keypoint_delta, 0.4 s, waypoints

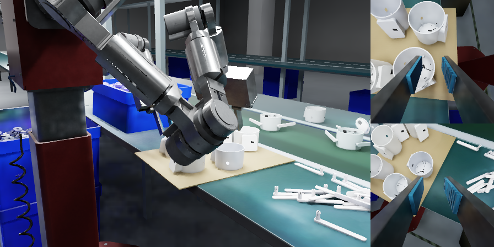R 122 225 862, 25 87 43, 84 4 -55, 32. L -56 293 1038, 29 85 -43, -86 4 -51, 31. Camera 389, 0 25 97, 100 0 0

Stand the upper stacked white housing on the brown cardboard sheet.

R500500500503500498496500503 L500478500466501479536498520
